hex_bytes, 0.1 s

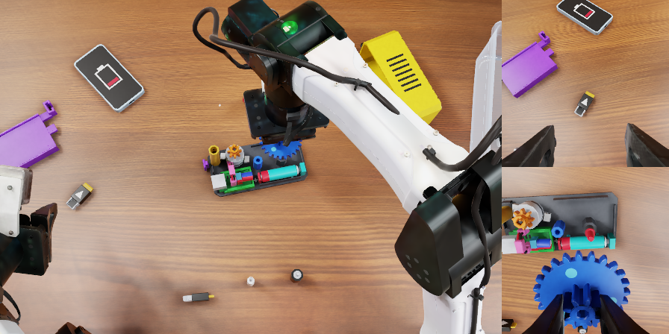R 55 752 296, 0 100 -2, 99 0 16, 22. L -275 721 177, 9 70 70, 99 0 -12, 43. Camera 906, 1 95 31, 100 -1 0

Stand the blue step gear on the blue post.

80979D8AA7F67E5801FFF8008008008008008008A7
